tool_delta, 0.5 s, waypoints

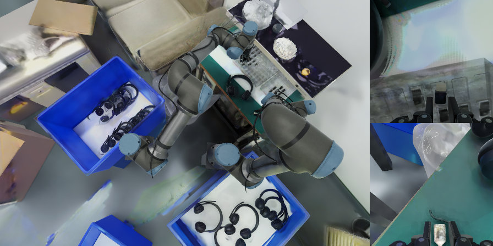R 468 1111 343, -54 82 17, 30 0 95, 25. L 392 1078 716, 16 99 7, -42 1 91, 22. Camera 1135, 0 97 24, 100 0 0

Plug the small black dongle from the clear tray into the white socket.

R500500502500500500501 L503500503500500500501
